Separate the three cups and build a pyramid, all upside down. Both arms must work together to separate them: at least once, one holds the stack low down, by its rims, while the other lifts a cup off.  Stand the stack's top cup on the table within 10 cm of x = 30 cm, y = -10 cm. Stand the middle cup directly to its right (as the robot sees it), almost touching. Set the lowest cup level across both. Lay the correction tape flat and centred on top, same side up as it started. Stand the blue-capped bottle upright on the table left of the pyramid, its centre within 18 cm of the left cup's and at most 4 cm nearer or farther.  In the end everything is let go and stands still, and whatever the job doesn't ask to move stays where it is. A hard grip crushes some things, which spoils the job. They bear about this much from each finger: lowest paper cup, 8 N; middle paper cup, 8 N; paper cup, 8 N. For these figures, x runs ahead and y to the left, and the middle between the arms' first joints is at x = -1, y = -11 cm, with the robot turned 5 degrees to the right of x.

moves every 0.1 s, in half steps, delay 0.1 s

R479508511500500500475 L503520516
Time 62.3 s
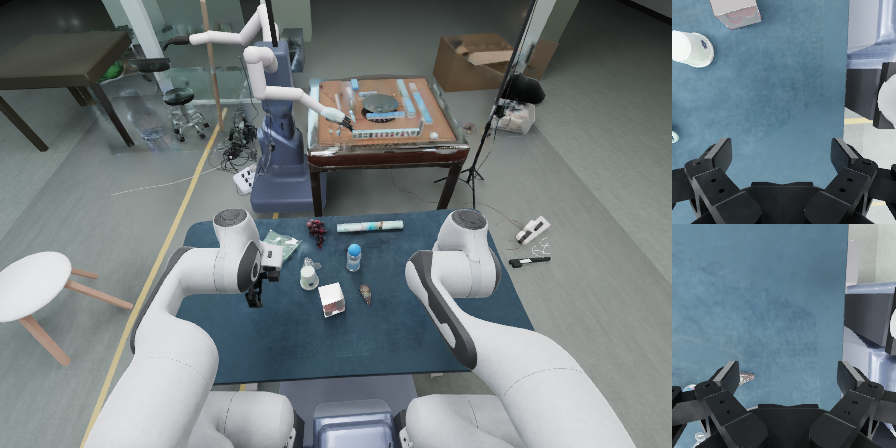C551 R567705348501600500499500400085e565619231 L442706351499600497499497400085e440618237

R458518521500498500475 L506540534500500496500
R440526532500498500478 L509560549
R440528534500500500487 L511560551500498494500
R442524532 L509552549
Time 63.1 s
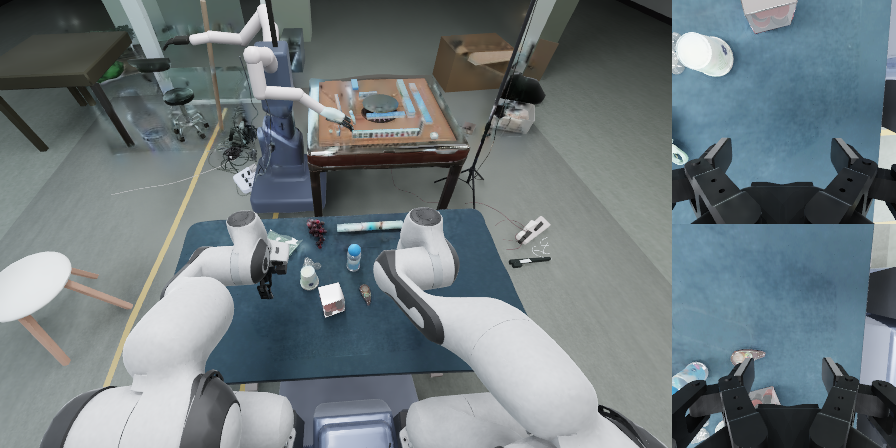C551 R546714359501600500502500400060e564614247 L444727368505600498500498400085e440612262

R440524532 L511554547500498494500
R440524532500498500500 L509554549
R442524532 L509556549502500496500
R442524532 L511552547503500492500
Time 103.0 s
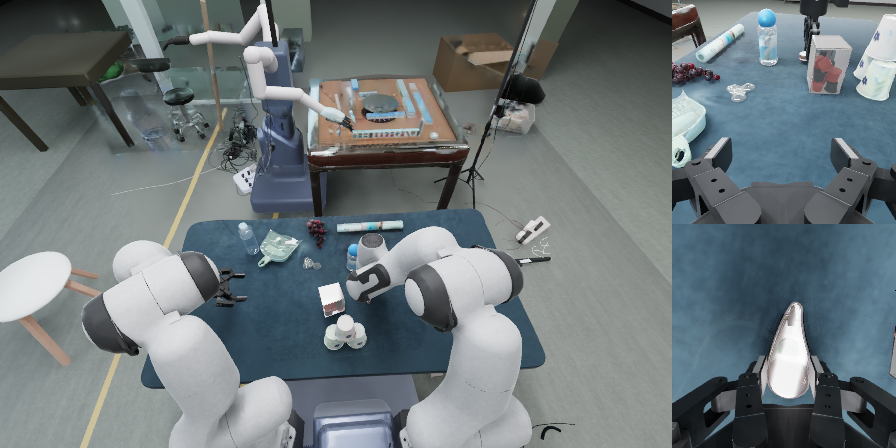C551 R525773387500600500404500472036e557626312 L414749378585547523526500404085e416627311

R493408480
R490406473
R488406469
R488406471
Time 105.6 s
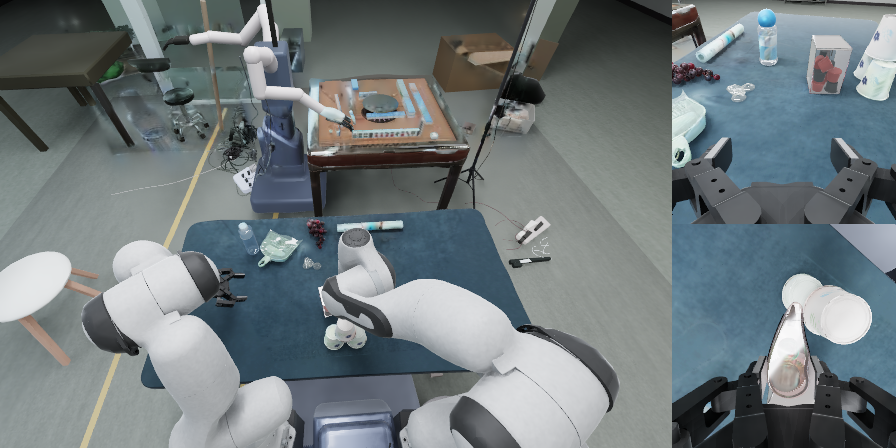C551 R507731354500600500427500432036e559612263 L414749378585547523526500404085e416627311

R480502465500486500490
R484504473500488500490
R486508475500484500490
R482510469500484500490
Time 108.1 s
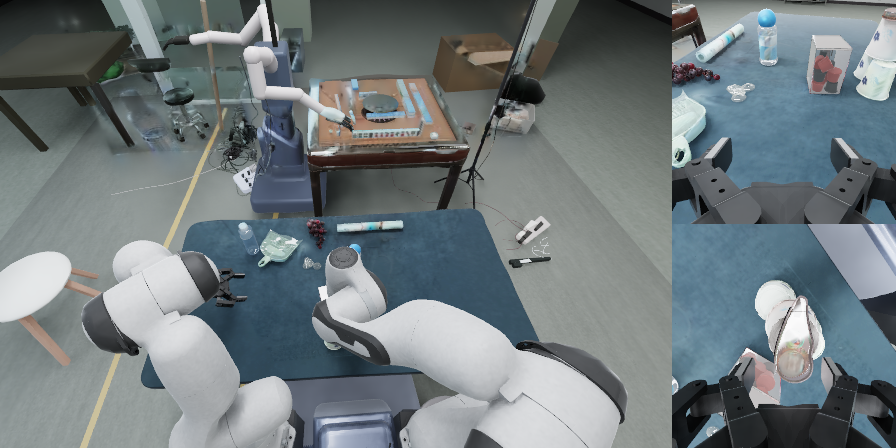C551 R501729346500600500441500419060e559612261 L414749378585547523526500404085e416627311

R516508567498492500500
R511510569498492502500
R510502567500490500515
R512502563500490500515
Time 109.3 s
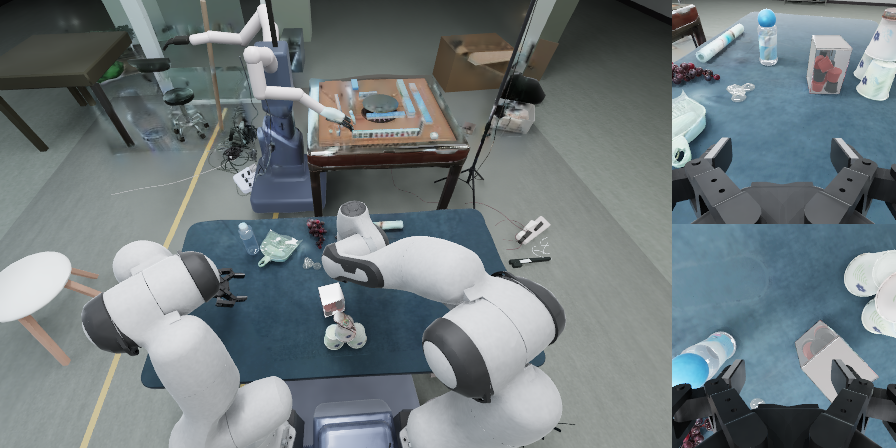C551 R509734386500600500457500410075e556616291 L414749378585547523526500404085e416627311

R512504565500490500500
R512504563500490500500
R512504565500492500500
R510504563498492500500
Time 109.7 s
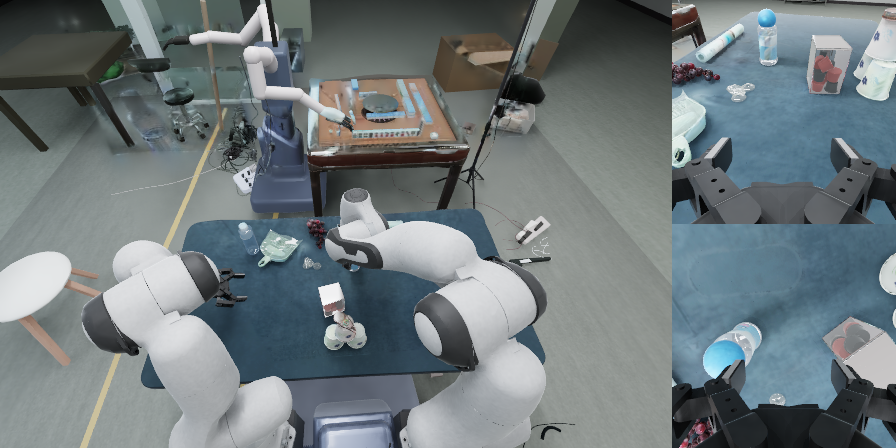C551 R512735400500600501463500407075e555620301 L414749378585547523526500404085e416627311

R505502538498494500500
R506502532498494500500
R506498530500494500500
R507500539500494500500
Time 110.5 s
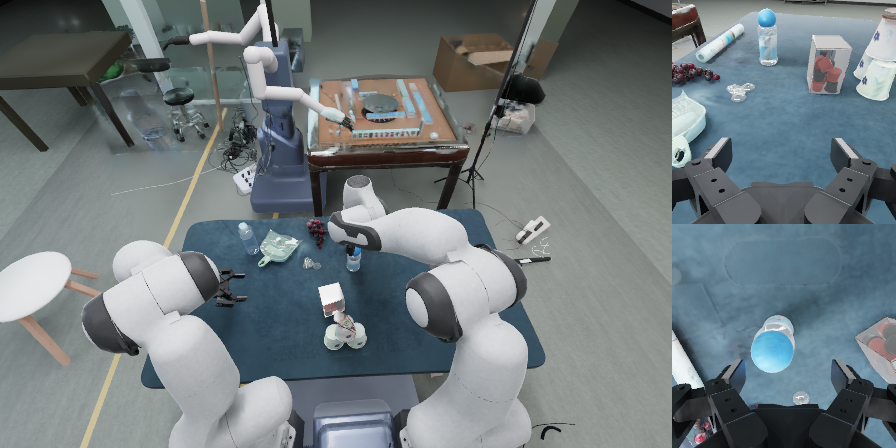C551 R514736413500600500469500405075e555625311 L414749378585547523526500404085e416627311

R503500516500496500500
R503500514
R501498512
R503498514498498500500
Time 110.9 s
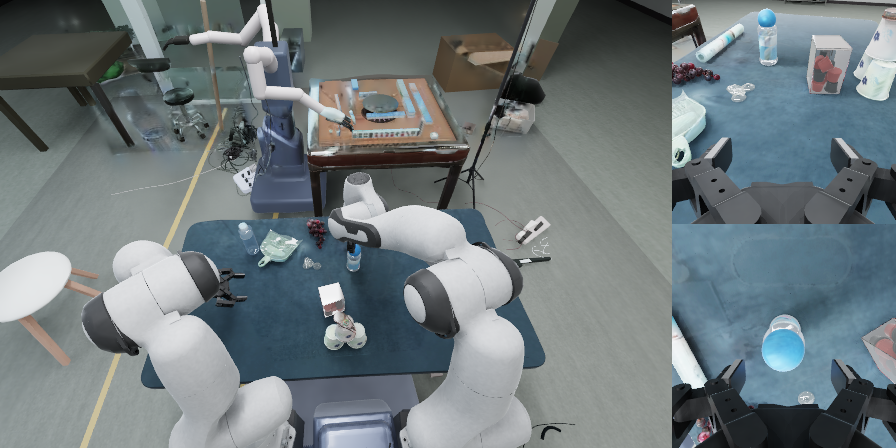C551 R515737416500600500470500405075e555627313 L414749378585547523526500404085e416627311

R501500510
R500498504
hold
hold
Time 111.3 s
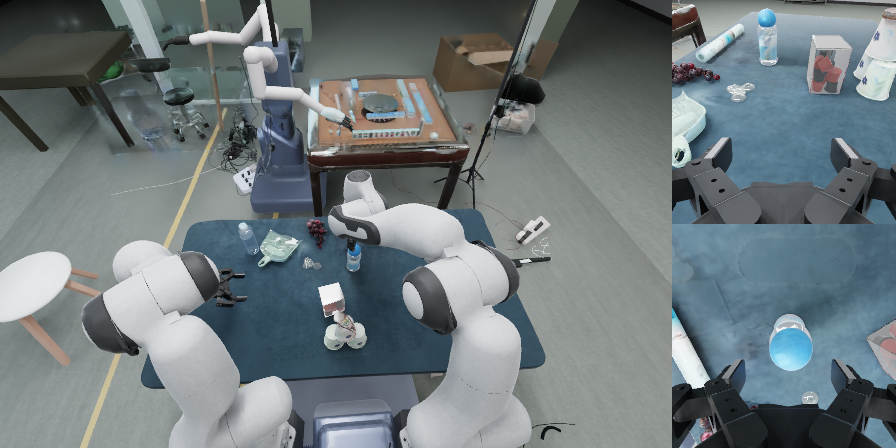C551 R515737418500600499470500404075e555628315 L414749378585547523526500404085e416627311

hold
hold
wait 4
R500524498
R500548496
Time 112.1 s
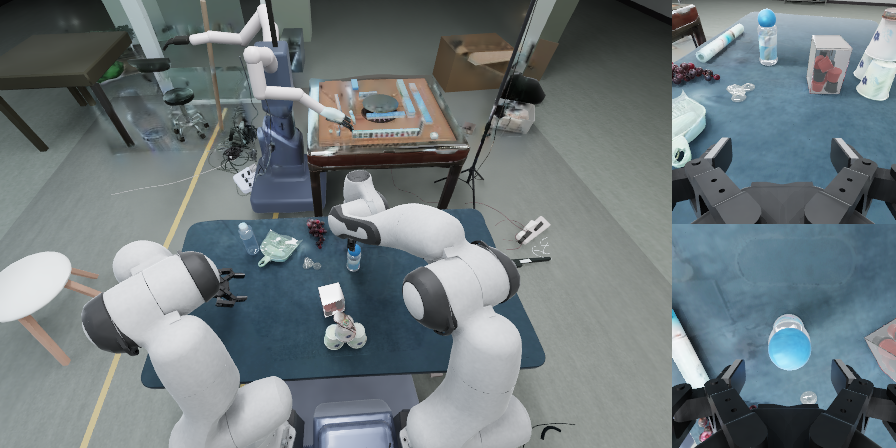C551 R515737417500600499471499404075e555629315 L414749378585547523526500404085e416627311

R498568498
R500568504
R502546506
R500534504
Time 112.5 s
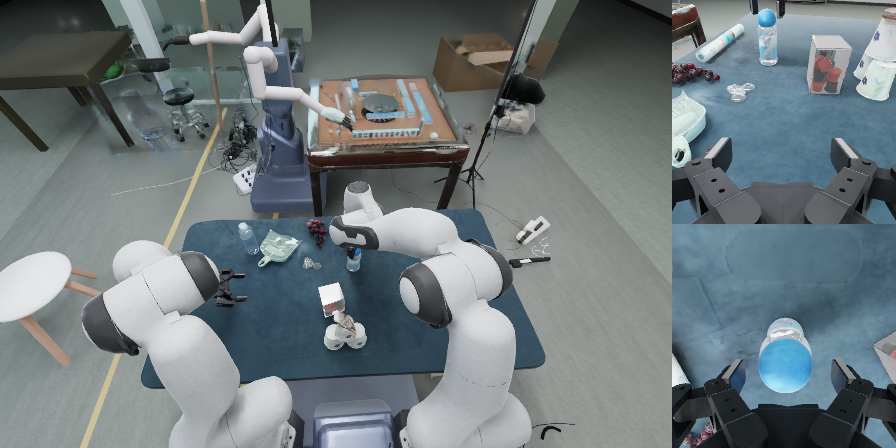C551 R515750416500600499471499404075e554631319 L414749378585547523526500404085e416627311

R500516502
R500506502
R502500504502500500460
R502498504502500500460
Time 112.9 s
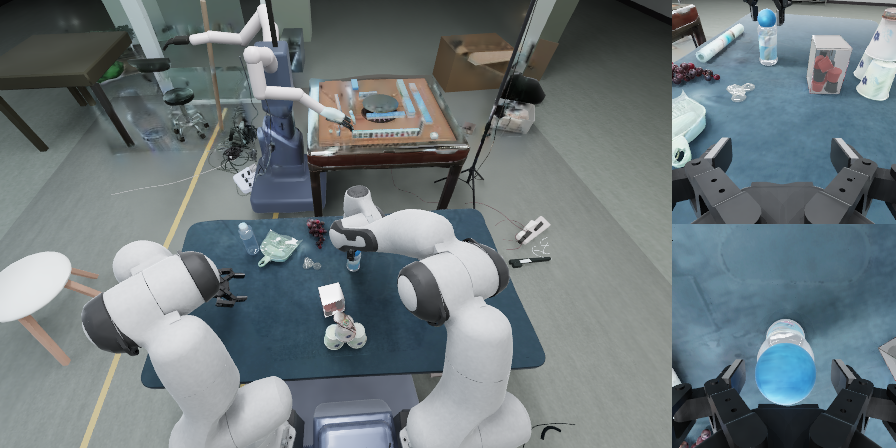C551 R515752416500600499471499404072e554632320 L414749378585547523526500404085e416627311

R500500502502500500460
R500500500500500500460
R500488500500500500460
R502476500500500500460
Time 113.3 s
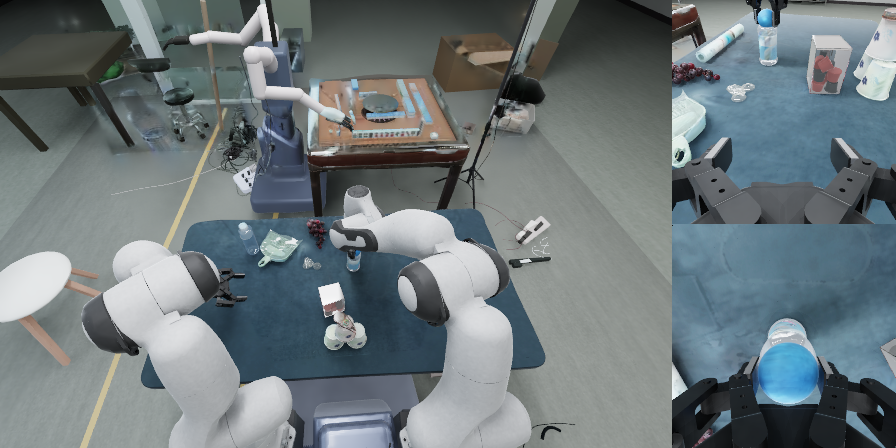C551 R515752417500600499471499404047e554632319 L414749378585547523526500404085e416627311

R500448500500500500460
R498430500500500500460
R498428500
R498436500
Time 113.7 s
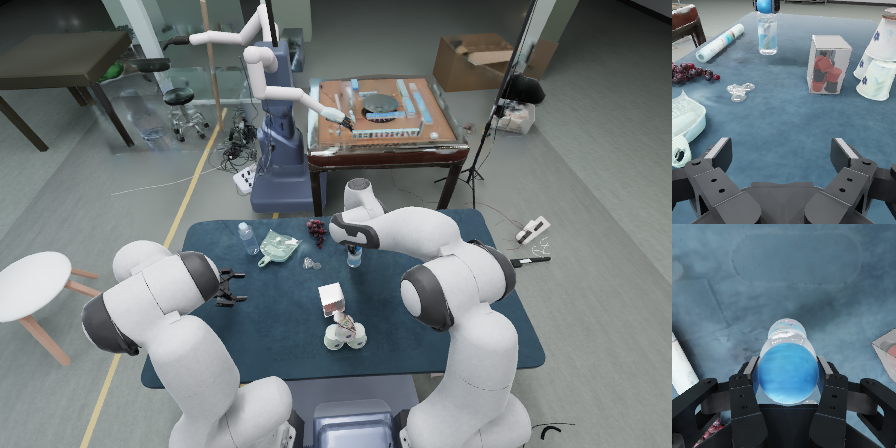C551 R515740417500600500471500404047e555629316 L414749378585547523526500404085e416627311

R498468500
R498490500
hold
hold
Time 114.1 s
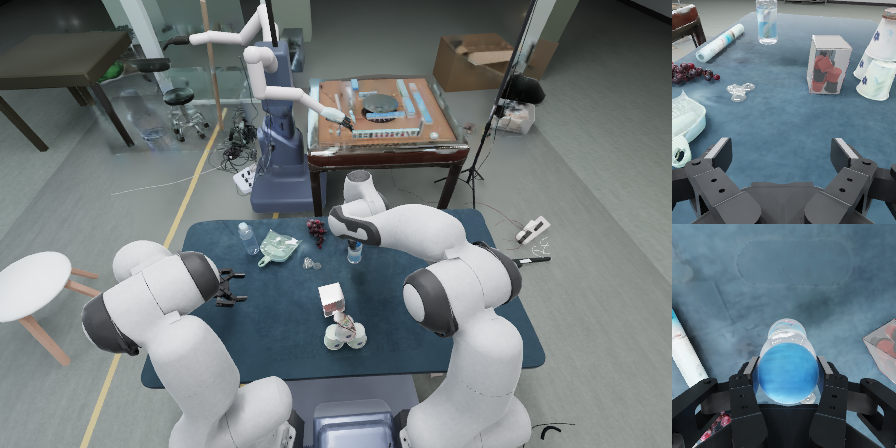C551 R515737416500600499471499404047e555627313 L414749378585547523526500404085e416627311

R498494504
R500496502
hold
hold
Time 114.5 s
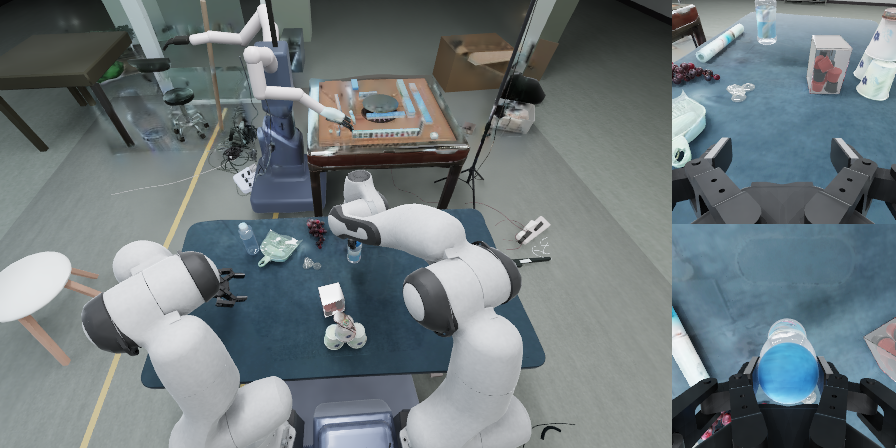C551 R515736417500600500471500404047e555627314 L414749378585547523526500404085e416627311

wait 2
R477500488
R455500477
R436500468
R438498468
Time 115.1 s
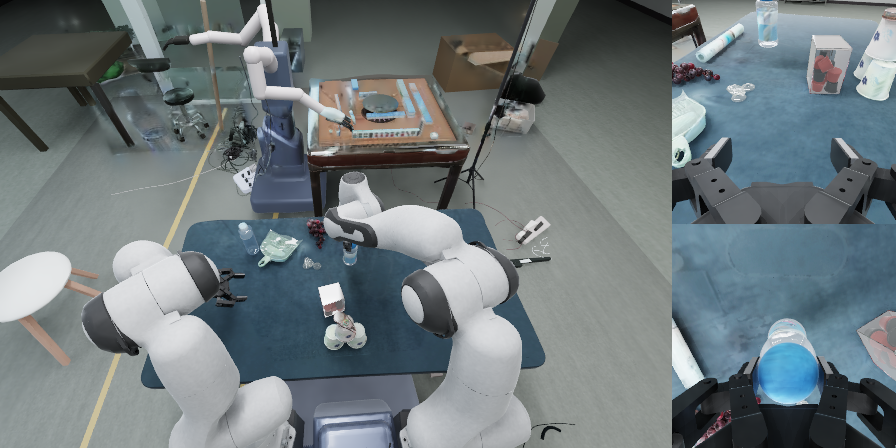C551 R507736413499600499471499404047e553627313 L414749378585547523526500404085e416627311

R444498472
R444500472
R442500472
R442500472
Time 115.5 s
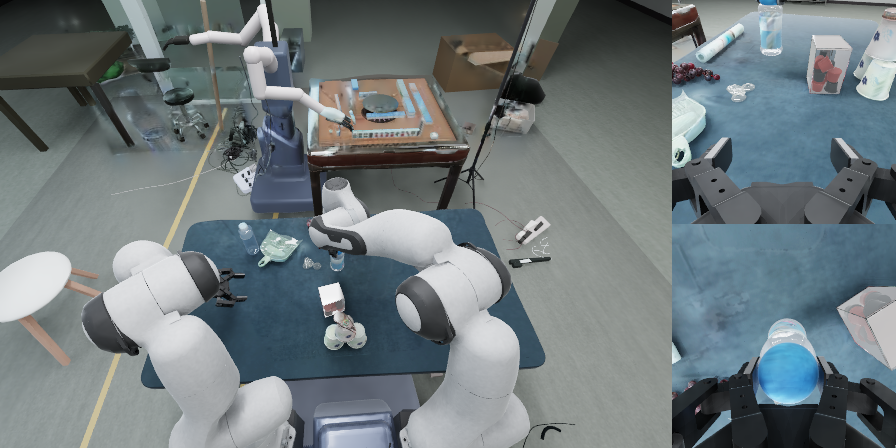C551 R494736406499600499471499404047e549627311 L414749378585547523526500404085e416627311

R444500472
R442502472
R442502472
R442502472
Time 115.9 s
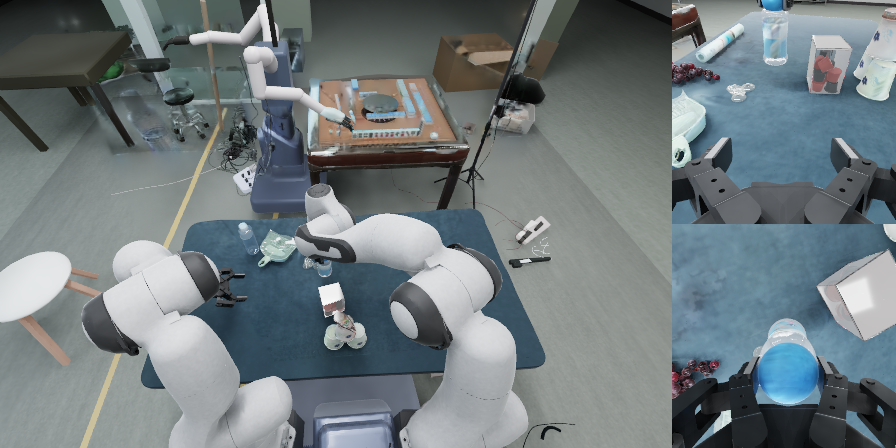C551 R482736400499600499471499404047e546627310 L414749378585547523526500404085e416627311

R444502470
R444502466
R449504460
R453504457
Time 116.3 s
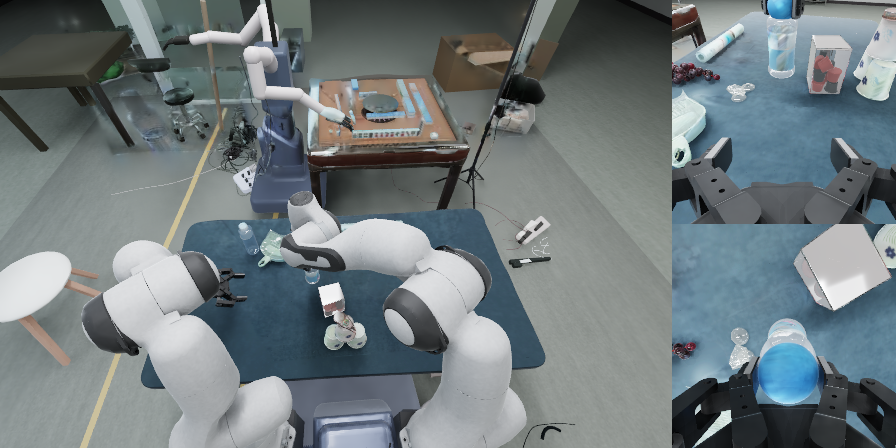C551 R470736392499600499471499404047e543627308 L414749378585547523526500404085e416627311

R461506451
R465506448
R474506442
R480506439
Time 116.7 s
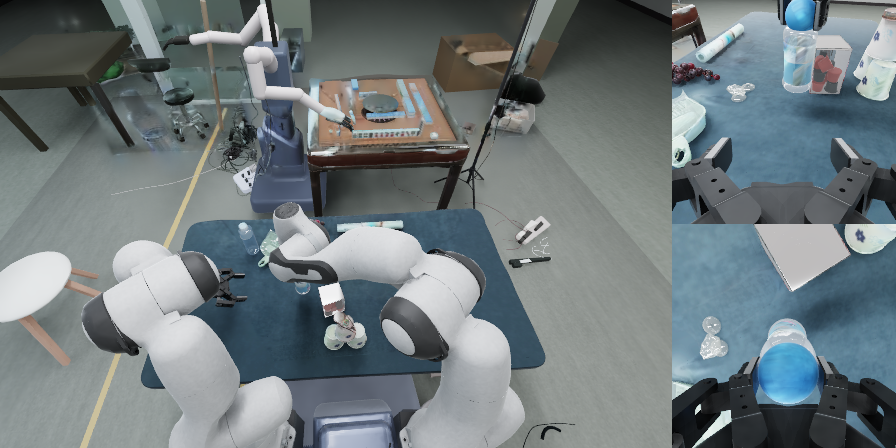C551 R462737381500600499471499404047e541625305 L414749378585547523526500404085e416627311

R490508435
R496508434
R500510434
R502510434
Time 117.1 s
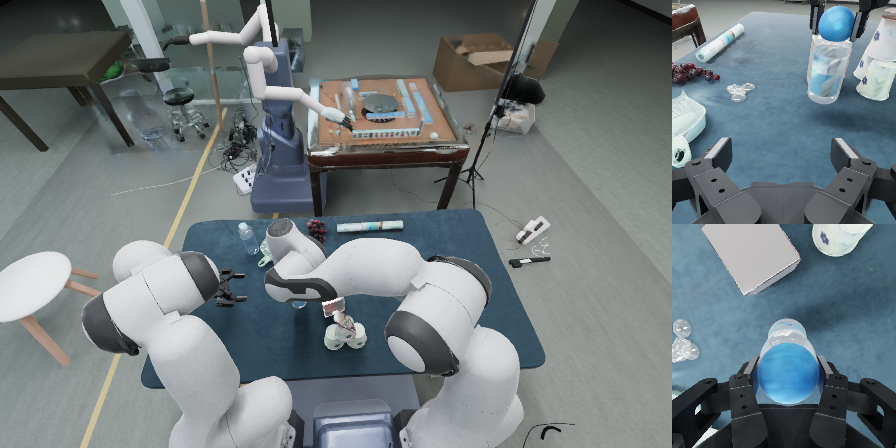C551 R461739367500600499471499404047e541622299 L414749378585547523526500404085e416627311

R506508434
R509508432
R511508433
R511510433
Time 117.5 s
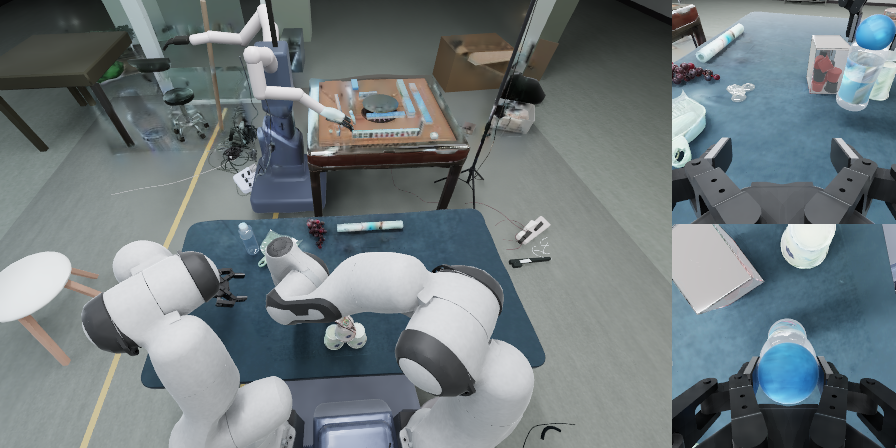C551 R462741353500600499471499404047e543618291 L414749378585547523526500404085e416627311

R512512437
R512512445
R507508462
R504514476
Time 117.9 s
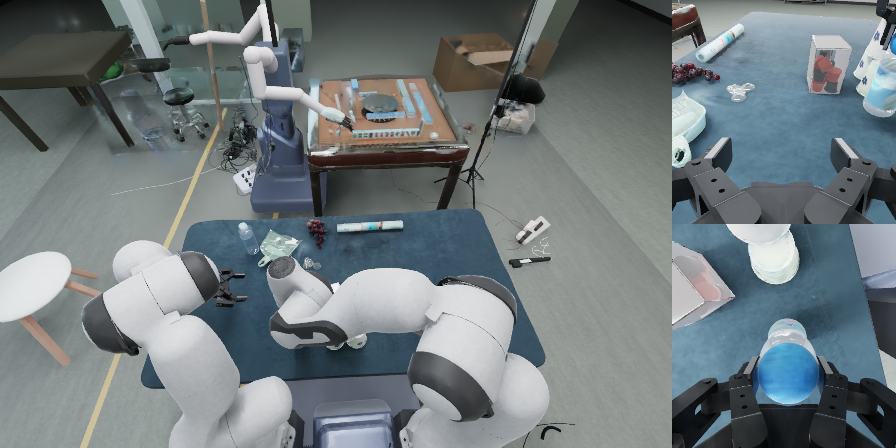C551 R464744342500600499471500404047e545616286 L414749378585547523526500404085e416627311

R501520484
R503526482
R499518488
R498512498
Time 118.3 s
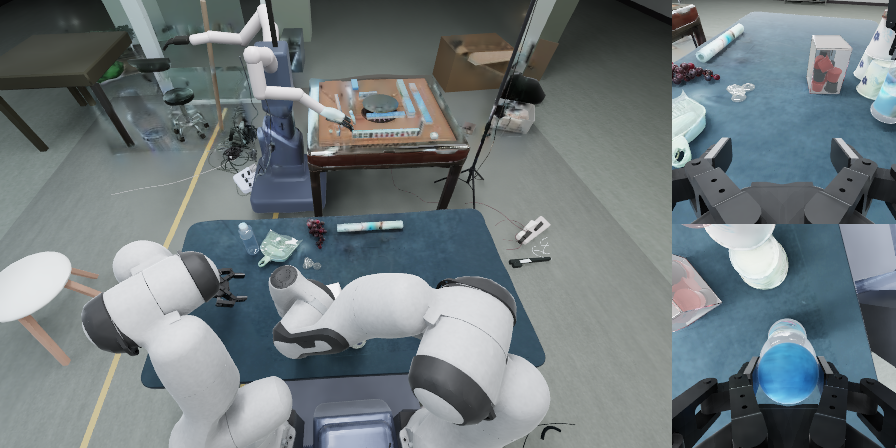C551 R465748338500600499471499404047e545616286 L414749378585547523526500404085e416627311

R498512502
R500516500
R500518500
R500514502
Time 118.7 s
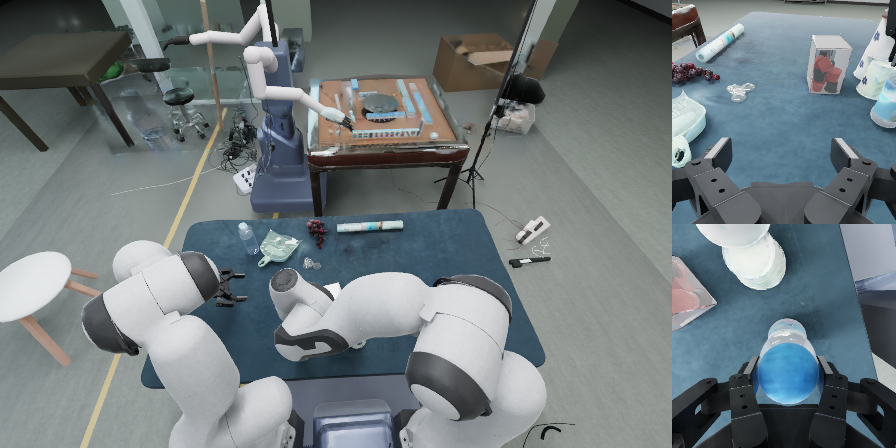C551 R465750338500600499471499404047e544617287 L414749378585547523526500404085e416627311

R498514502
R498510502
R498504502
hold
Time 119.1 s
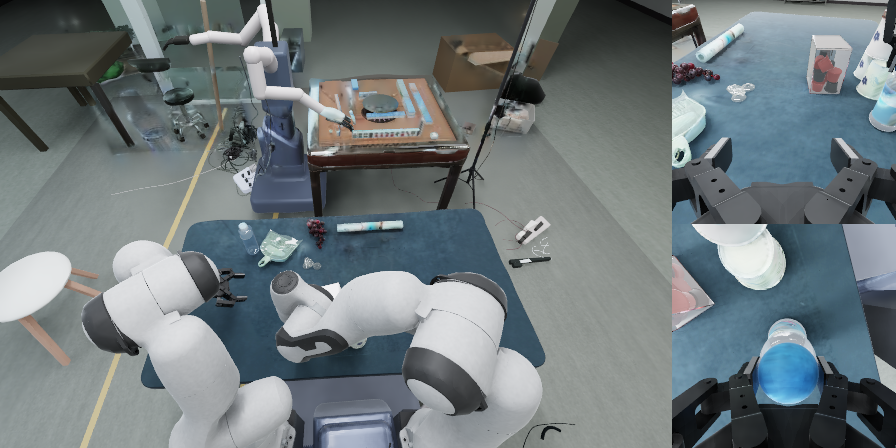C551 R465752338500600499471499404047e543617288 L414749378585547523526500404085e416627311

hold
hold
hold
hold
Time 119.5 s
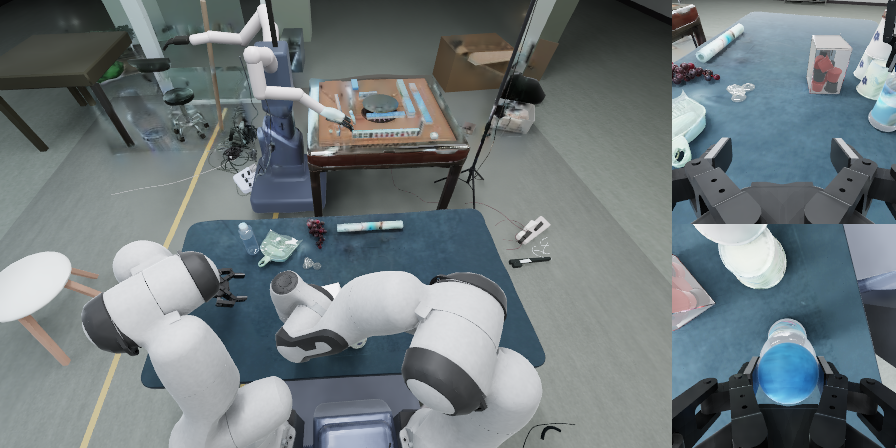C551 R465752338500600500471500404047e543617288 L414749378585547523526500404085e416627311

R500500500500500500528
R500500500500500500528
R500484500500500500528
R502468500500500500521
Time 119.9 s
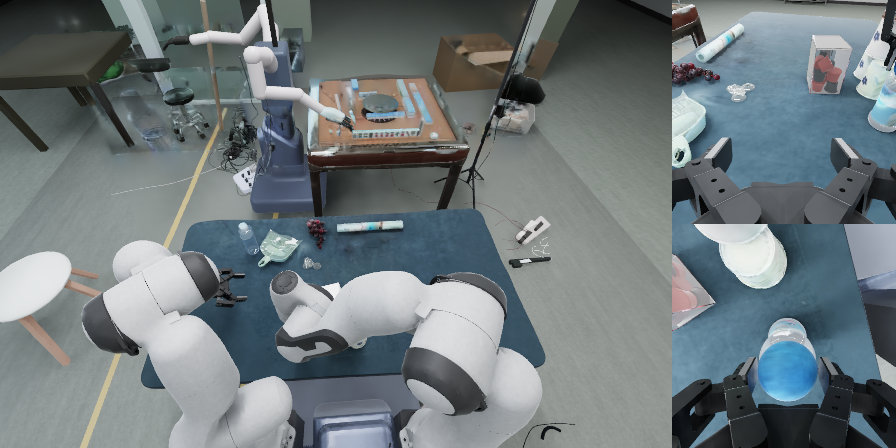C551 R465751339500600500471500404062e544617286 L414749378585547523526500404085e416627311

R502432496498500500513
R502410494498500500505
R500406496
R502418496
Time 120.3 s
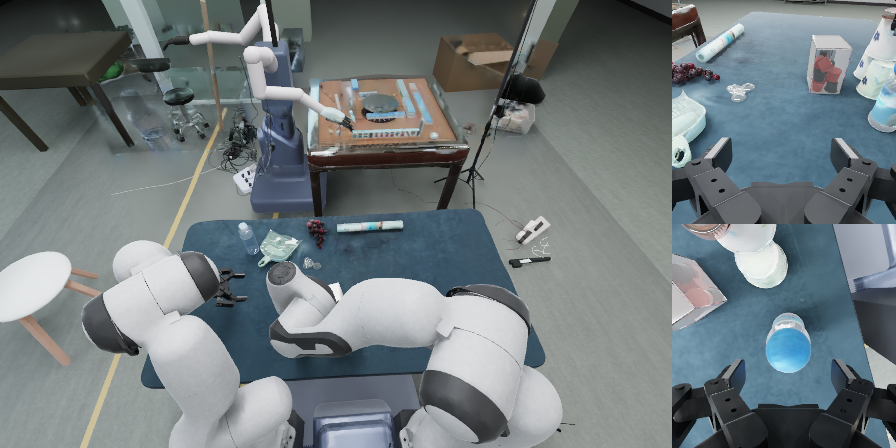C551 R465734339499600501470501404075e548614279 L414749378585547523526500404085e416627311

R502462498
R502492498
R502510498
R500506498
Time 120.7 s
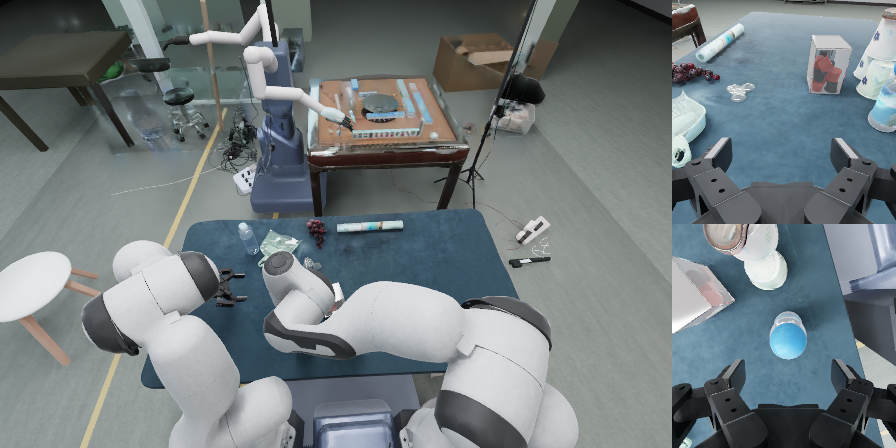C551 R465729338500600500470500404075e551613275 L414749378585547523526500404085e416627311

hold
hold
hold
hold
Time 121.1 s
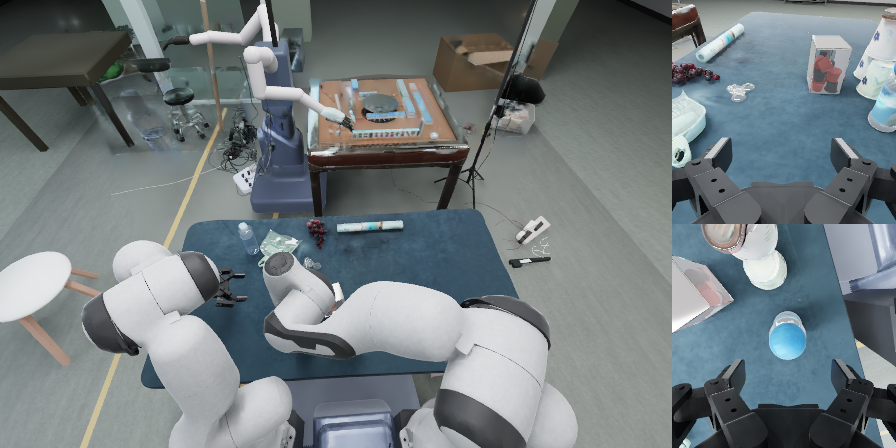C551 R465729338500600500471500404075e551613275 L414749378585547523526500404085e416627311

hold
hold
hold
hold
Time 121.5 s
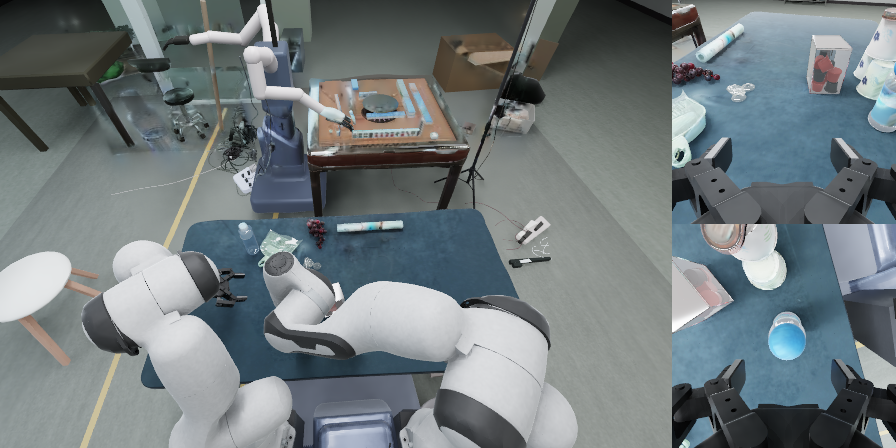C551 R465729338500600500471500404075e551613275 L414749378585547523526500404085e416627311

hold
hold
hold
hold
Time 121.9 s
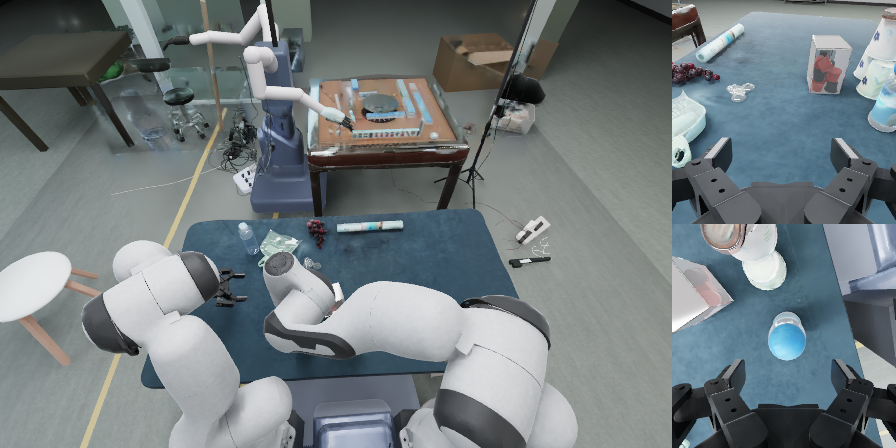C551 R465729338500600500471500404075e551613275 L414749378585547523526500404085e416627311

hold
hold
hold
hold
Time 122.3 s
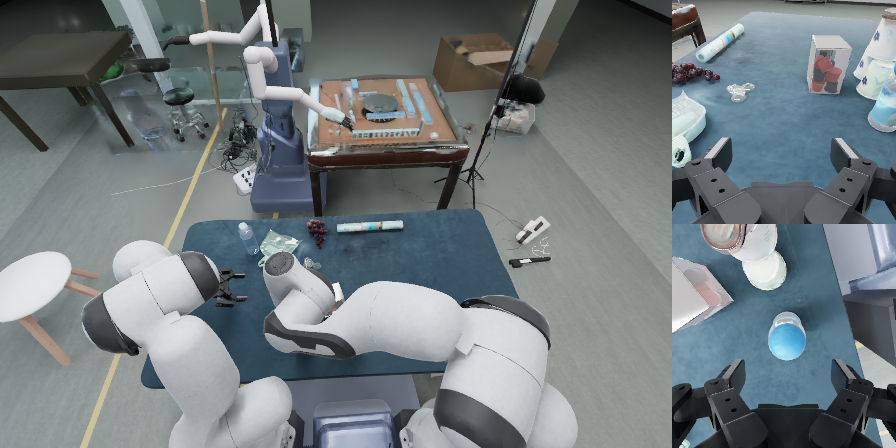C551 R465729338500600500471500404075e551613275 L414749378585547523526500404085e416627311

done
